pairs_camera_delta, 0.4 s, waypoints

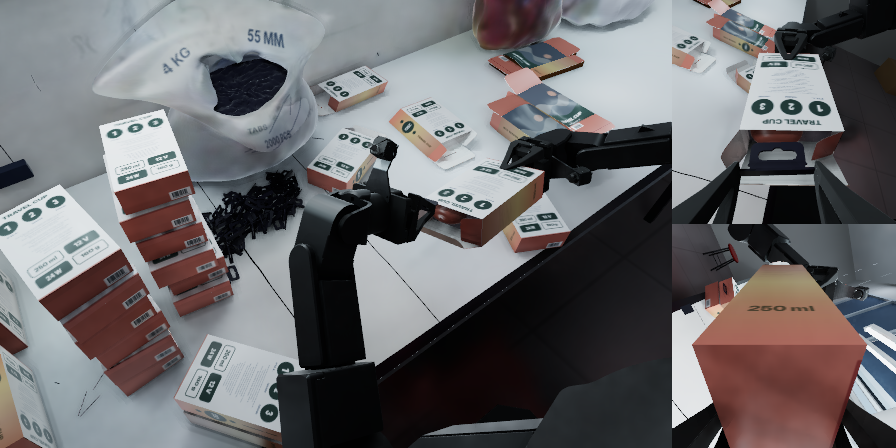R 315 -80 840, -80 42 -44, -16 -84 -52, 55. L 122 -28 699, 74 -14 66, 67 29 -69, 51. Camera 832, -1 -66 -75

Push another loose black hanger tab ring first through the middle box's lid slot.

R: position x=-3 y=-7 z=+1 rotation rx=+0.5 ry=-0.2 rz=+0.2 grip=-5 | L: position x=+5 y=+0 z=-7 rotation rx=+0.8 ry=+0.0 rz=+1.0 grip=-3
